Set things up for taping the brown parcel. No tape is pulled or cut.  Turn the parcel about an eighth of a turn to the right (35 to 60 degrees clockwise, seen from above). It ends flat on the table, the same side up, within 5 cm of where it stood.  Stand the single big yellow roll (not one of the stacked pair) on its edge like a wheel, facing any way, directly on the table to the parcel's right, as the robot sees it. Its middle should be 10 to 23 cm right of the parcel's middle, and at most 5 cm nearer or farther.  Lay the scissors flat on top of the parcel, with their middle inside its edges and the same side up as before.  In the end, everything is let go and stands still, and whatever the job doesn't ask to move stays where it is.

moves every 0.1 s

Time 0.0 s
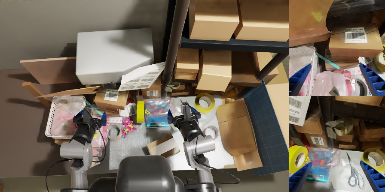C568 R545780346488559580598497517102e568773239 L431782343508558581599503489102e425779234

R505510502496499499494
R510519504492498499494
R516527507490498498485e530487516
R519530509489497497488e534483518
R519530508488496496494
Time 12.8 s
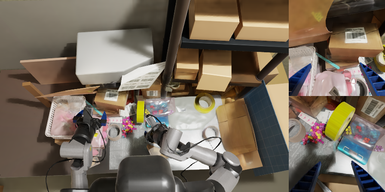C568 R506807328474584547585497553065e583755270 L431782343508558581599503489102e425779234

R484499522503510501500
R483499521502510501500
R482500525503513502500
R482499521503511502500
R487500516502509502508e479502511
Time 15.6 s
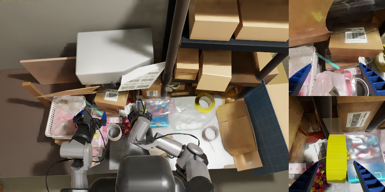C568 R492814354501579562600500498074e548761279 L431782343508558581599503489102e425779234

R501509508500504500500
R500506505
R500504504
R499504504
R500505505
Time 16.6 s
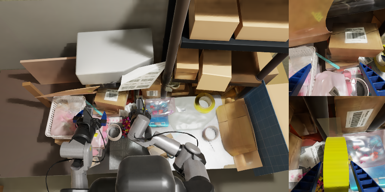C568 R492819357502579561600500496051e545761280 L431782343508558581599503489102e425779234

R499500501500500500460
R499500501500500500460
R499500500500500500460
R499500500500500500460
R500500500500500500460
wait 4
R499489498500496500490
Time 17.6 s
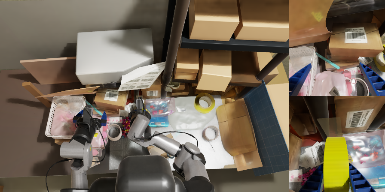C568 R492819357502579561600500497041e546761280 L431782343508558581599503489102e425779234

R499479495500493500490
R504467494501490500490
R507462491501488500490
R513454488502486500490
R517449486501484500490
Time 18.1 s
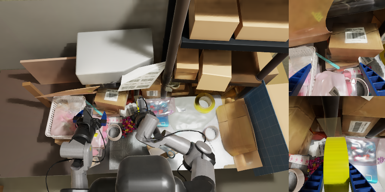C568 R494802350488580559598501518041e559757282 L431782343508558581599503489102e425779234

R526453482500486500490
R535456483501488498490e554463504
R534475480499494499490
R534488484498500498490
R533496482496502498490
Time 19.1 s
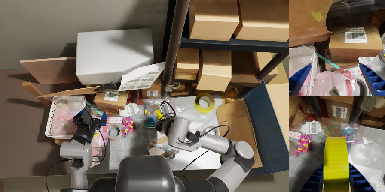C568 R523789334485586548596501528041e593736278 L431782343508558581599503489102e425779234

R521498490498501498490
R526499485496501499490e522477486
R534499482496501498490e527471480
R523498490
R522499489497501499490
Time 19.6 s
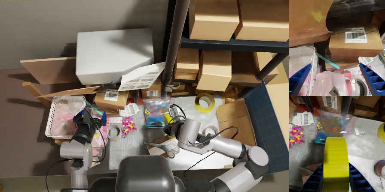C568 R534789327487589543596501527041e602728271 L431782343508558581599503489102e425779234

R526499485496501499490
R536499482496502497490
R521499489
R522499489498501499490
R526499485496501499490e513467479
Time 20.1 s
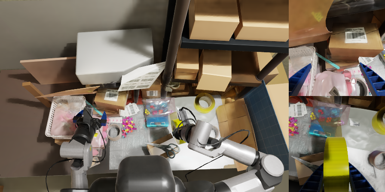C568 R546789320489592537597502525041e609718262 L431782343508558581599503489102e425779234

R536500481495502497490e512460476
R523499489498501498490
R523502488497502498490
R526504484495501499490
R535505480494502497490
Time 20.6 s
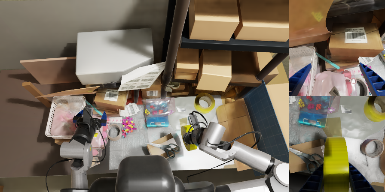C568 R559790312491595530597502523041e613703253 L431782343508558581599503489102e425779234

R524502489497502497490
R519513492498501498490
R517523491498500500490
R523529486497502498490
R515529491e503519495
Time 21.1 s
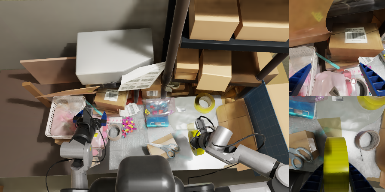C568 R569799308495596527598500521041e613698250 L431782343508558581599503489102e425779234

R506527496
R500522498
R501518499
R501515498
R501510498
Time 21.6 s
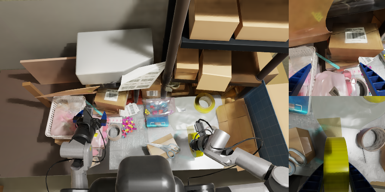C568 R569809307494596527598500521041e614709249 L431782343508558581599503489102e425779234

R501507499
R501507500
R501507500
R501507500
R501506500
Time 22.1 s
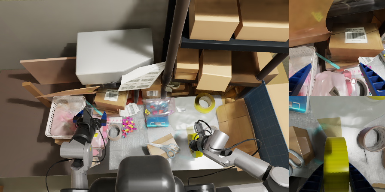C568 R569812307494596526598500520041e614712249 L431782343508558581599503489102e425779234

R501506500
R501505500
R501502500
hold
Re500504497
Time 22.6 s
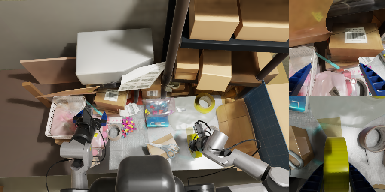C568 R569814307495596526598500521041e614714249 L431782343508558581599503489102e425779234

Re500504497
hold
hold
hold
R501504500
R501508500
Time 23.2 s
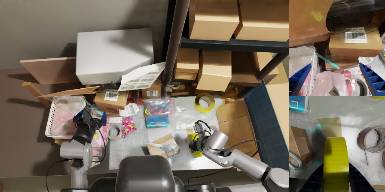C568 R569814307495596527598500521041e614715248 L431782343508558581599503489102e425779234

R500509499
R500507498
R500506499
R500507499
R500507499
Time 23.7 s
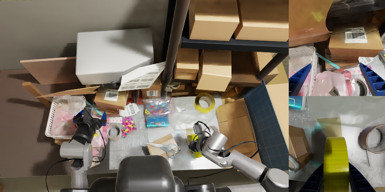C568 R570818307495596527598499521041e614718248 L431782343508558581599503489102e425779234

R500505499
R499503499499500501529
R499502500499500501529
R499501500500500500525
R499501499500500500507
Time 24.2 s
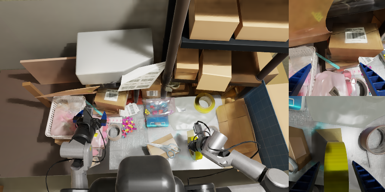C568 R570819308495596527598500521068e613719248 L431782343508558581599503489102e425779234

R499501498
R499502497
R500501498
hold
hold
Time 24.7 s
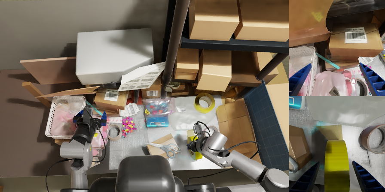C568 R570819307494596526598500521069e613719248 L431782343508558581599503489102e425779234

hold
hold
hold
hold
hold
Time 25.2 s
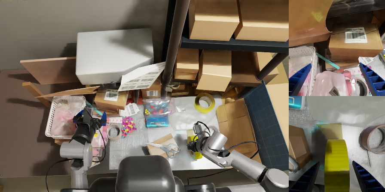C568 R570819307494596526598500521069e613719248 L431782343508558581599503489102e425779234

hold
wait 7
R500495500499499500500 L508503493498501499500
R499489500499498499500 L516507487495502499500
R500483502499496499500 L523510481493503498492e487498496
R499482501499496499500 L527511478493504497492e482497496
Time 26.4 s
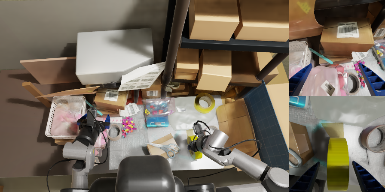C568 R569814307494597524597500524069e614715249 L438785338511563577599499486097e422779233

R502482503499497499500 L525512477493505499495
R499480502498496499486 L526512477492504499493
R499478503498495498486 L526511477492504498494e472492506
R497476504499494498492 L529511477492504497500e445482515
R490484508498495499486 L526511477492506500493
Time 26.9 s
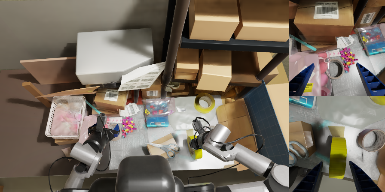C568 R568805307495598519595499532053e613710252 L452791327519573566598491481088e410774235

R483492511498495499486 L528511477493506500493
R476497513498495500492 L526511477493505500500
R476499512498494499487 L527512476492506499494e475478531
R476500513498495499488 L526511477493506499494
R476500513498495499493 L527510478493505498500
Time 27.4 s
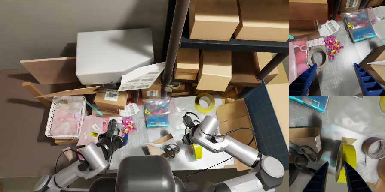C568 R558803312496599514591498540032e609721262 L466797316527580554596484475078e396765248

R476500513498495500487e487506528 L528511477492505498493e498489526
R477501512498495500488e487500528 L526512477492505499494
R479501512498495499493 L526512477492504499500
R477501511498495499488 L526511477492504499493
R476502512498495499488 L526511477493505499493
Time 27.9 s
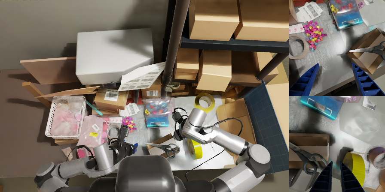C568 R547804317496599509588499548011e601725274 L480802304534585540593477471068e398762259

R477503512498495499494e481498528 L526511477493505498500e515506508
R478505511498495499492e481493527 L527512476492504498493
R480507511498495498493 L527512477492504498494
R479509510497494498500 L527511477492504498500
R481511509497495498500 L527511476492504498493
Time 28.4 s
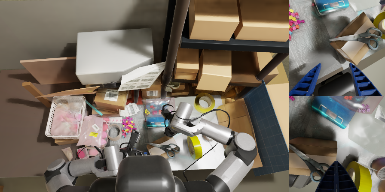C568 R536807321498600504583499556000e591726285 L494808293540588525589468468059e406765262

R483513509498495499500e481496519 L527511476492504498493
R485515508498495499500e482492518 L526511476492504498500
R493508506499497498500 L516507486495502498500e514510493
R493506504 L515505488496502498495e514510490
R493507503499498499500 L516507487495502499495
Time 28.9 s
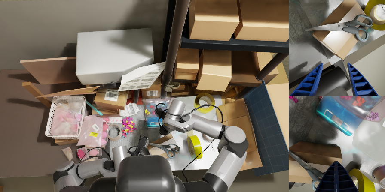C568 R531813324499600502580500561000e584725291 L505812285544589514586462467051e414770261

R494508503e490490510 L515507487495502499500
R495506503499498499500e492486510 L512506488496502499500
R499504504 L511504490497501499500e510507492
R498503503 L508502493e509506492
R497503501 L505502495498501500500
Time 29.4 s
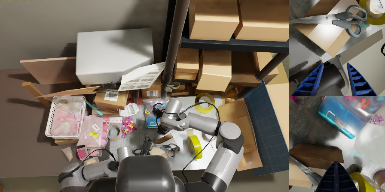C568 R529815325500600500578500562000e581723294 L510815280546588508585459468049e419773259

R497502501500499500500e495490505 L504503496
R497502501e495488506 L505502496498501499500
R501501503 L505502496e505504494
R501502503500499499500 L505502496e506504494
R499503502 L505502496498500500500
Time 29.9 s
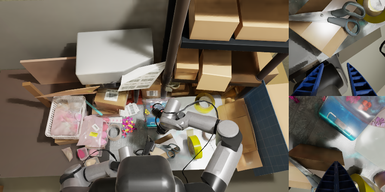C568 R528816325500600500577500564000e579720295 L512816278547588505584457468049e421774257

R498502500 L503502496
Re496494503 L501501498
Re497493503 L500500500
hold
hold
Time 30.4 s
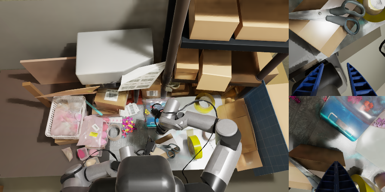C568 R527816325500600500577500564000e578719296 L513816278547588504584457468049e422774258

hold
hold
hold
hold
hold
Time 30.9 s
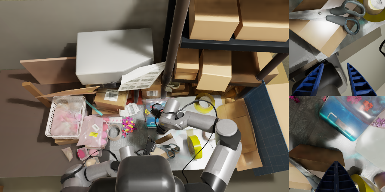C568 R527816325500600500577500564000e578720296 L513816278547588504584457468049e422774257

hold
R499506500 L500508502
R499512501 L501516504
R500521500 L501527506
R500527500 L500534507501501500500
R500519499 L498524504
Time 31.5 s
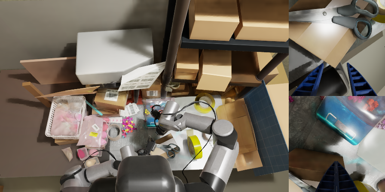C568 R527824326500600500577500564000e576723296 L513826280547588504584457467049e421774256

R500518499 L499518505
R499522501 L502518508
R500521498 L503513510e505502499
R500515498 L506505510e507501502
R509507497 L504500508
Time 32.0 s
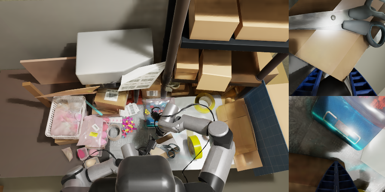C568 R528832326500600500577500564000e574728296 L514832284546589504584457467049e423774256

R519501494 L501499505
R520498496500501500500 L498498505503504499500
R514498498500502500500 L495498507505508500500
R511498497 L492498509505509500500
R511498496499502500500 L492498509506510500500
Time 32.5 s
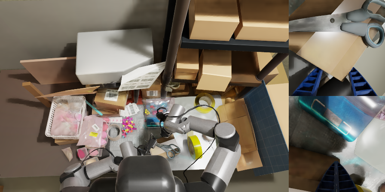C568 R535831325500600501579500562000e580726293 L512831286547588504580459455049e420773259

R511498495499503500500 L492498510506510500500
R511497494 L493498510507511500500e489487519
R510497493500502500500 L493498510507511501500e489486520
R510497492500503500500 L493498511507512501500
R511498491499503500500 L494497511507512500500
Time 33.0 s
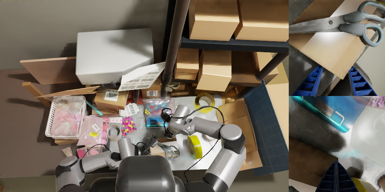C568 R540829323500600500581500558000e585723291 L509830290547588504569466436049e416768266

R511497490499503500500 L494498511508512500500
R510497488500503500500 L494498511508513501500
R509497487500503500500 L495497511508514501500
R509497487499503500500 L495497512508513500500
R508498487 L496498511506511500500
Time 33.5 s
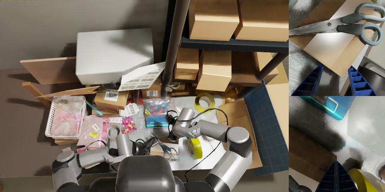C568 R545827318499600500585500553000e590721288 L507829295547588504551477417049e413763271

R506498489500502500500 L497499509505509500500
R504499490 L498498508505507500500
R503500491e505503494 L498499506504506500500
R503500492499501499500e504504495 L499499506503505500500
R502500492 L499499506503505500500
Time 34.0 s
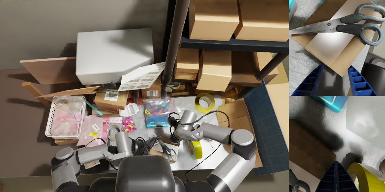C568 R547826315500600501586500551000e593721285 L506828298546588504541482410049e412761274

R502499492 L499499506504505500500
R502499492499501500500 L499499506503505500500
R501500495 L499499504502503500500
R501501497 L499499503
R500501497
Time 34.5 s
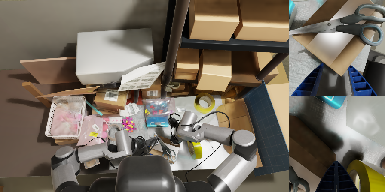C568 R548826313500600500587500550000e594720284 L506828299546589504536485408049e412759275

R500501497
R500501498
R500501498
R500501498
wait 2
R501492501 L495497498
R502483504 L489493496
R502466508 L483484493
R500455508 L480477492
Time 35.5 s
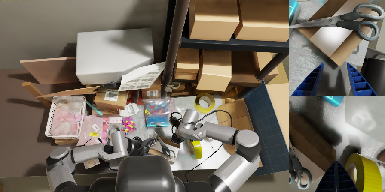C568 R549818312501600498587501550000e595716284 L501823298547588505536486408049e406757275

R501449510 L479470492499500500513
R502447513 L479466492499500500513
R508453526503500500532 L479464493500500500517
R512459536503500501532 L479463493500500501510
R512471535502501500540 L484472494500500501512
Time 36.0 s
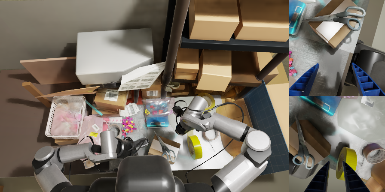C568 R552796320500600498586501551033e597705283 L491806294547588504536485408071e396748275

R509481528502501500531 L490482497501500500508
R505488520502500500520 L492489497500500500505
R505490517502500500507 L493492497e493485505
R503492514e495488504 L494493498e494484506
R501494510e495487504 L496496498
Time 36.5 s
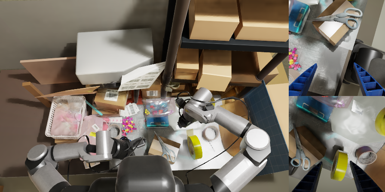C568 R554791328500600499586501551058e596702284 L488800293547588505536486408077e392742276

R503494510501501500511 L498497497
R503494509501501500512 L498497497
R503494509501500500507 L498496498
R501495508 L498496499e498490504
R501495509e496491503 L497496498e497489505
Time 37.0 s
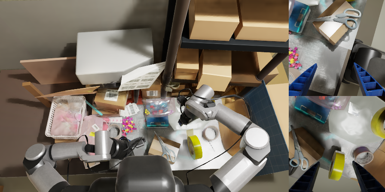C568 R556790330500600499586501550069e595700285 L487799293547588505536486408077e391739276

R501495508e495489503 L497497497
R502495507 L499499497
R500497505 L499500498
R499498504
R500498504
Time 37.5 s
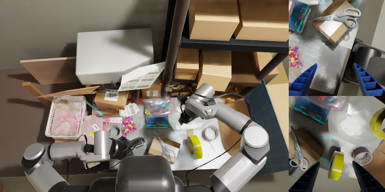C568 R556789332500600499586501550069e594698285 L486798292547588505536486408077e390738276

R499498503
R499498503
R499499502
hold
hold
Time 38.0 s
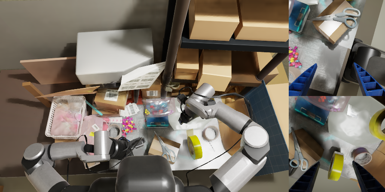C568 R556789332500600499586501550069e594698286 L486798292547588505536486408077e390738276

hold
hold
hold
hold
hold
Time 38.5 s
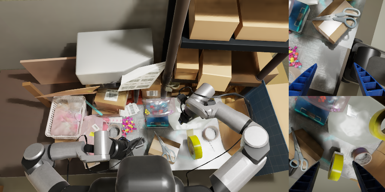C568 R556789332500600500586500550069e594698286 L486798292547588505536486408077e390738276

hold
hold
hold
hold
hold
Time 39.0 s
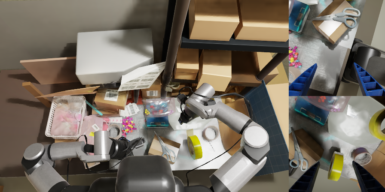C568 R556789332500600500586500550069e594698286 L486798292547588505536486408077e390738276

done
